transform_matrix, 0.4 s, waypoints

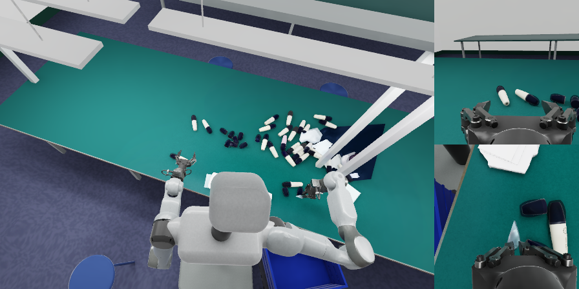R 292 -529 101, -1 19 -98, 100 0 -1, 12. L 528 213 211, 95 -13 -27, -14 -99 -1, 89. Camera -115 21 1454, 49 0 -87, 3 -100 1
right matrix: -0.002 1.000 -0.007 0.292 0.982 0.003 0.191 -0.529 0.191 -0.007 -0.981 0.101; gripper: 0.012
left matrix: 0.268 -0.136 0.954 0.528 -0.042 -0.991 -0.129 0.213 0.963 -0.005 -0.271 0.211; gripper: 0.089

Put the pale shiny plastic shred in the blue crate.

right matrix: 0.157 0.987 0.022 0.142 0.968 -0.158 0.193 -0.549 0.194 -0.009 -0.981 0.099; gripper: 0.000
